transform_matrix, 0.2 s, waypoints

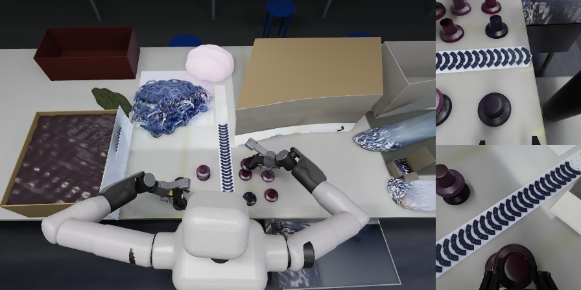R 466 -150 108, 33 50 -80, 84 -55 0, 38. L 275 155 72, 0 -60 -80, -100 -2 1, 70. Camera -87 19 1252, 49 -1 -87, 2 -100 2
right matrix: 0.440 0.836 0.328 0.466 0.669 -0.549 0.501 -0.150 0.599 -0.001 -0.801 0.108; gripper: 0.038
left matrix: 0.016 -1.000 0.004 0.275 -0.801 -0.015 -0.599 0.155 0.599 0.006 -0.801 0.072; gripper: 0.070

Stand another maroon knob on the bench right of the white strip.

right matrix: 0.464 0.811 0.357 0.493 0.649 -0.586 0.486 -0.149 0.603 0.006 -0.798 0.108; gripper: 0.022
left matrix: 0.028 -0.999 0.015 0.278 -0.796 -0.032 -0.605 0.116 0.605 0.005 -0.796 0.079
